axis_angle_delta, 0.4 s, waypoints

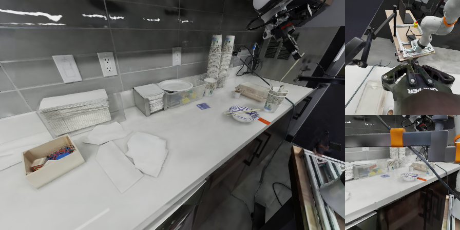R 257 -358 310, -64 30 -70, 30 94 13, 9. Camera 388 502 402, 46 -71 -54, -84 -55 1

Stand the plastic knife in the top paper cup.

position: -1.8 -2.4 1.4; rotation: -0.32 0.72 -0.61 9.9; gripper: 0.0
